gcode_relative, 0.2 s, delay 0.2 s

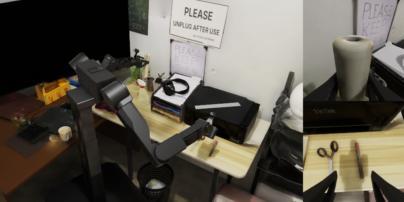R 476 -438 158, 62 17 -77, 29 -96 2, 59. L 587 358 277, 95 -28 -10, -28 -96 1, 44. Camera -548 -1258 1255, 49 67 -56, 81 -59 0

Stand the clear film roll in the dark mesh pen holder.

T1 G91 G1 X0.0 Y0.0 Z0.0 A0.0 B0.0 C0.0 S59.7
T2 G91 G1 X6.7 Y0.9 Z-4.2 A0.2 B-0.2 C0.4 S0.0
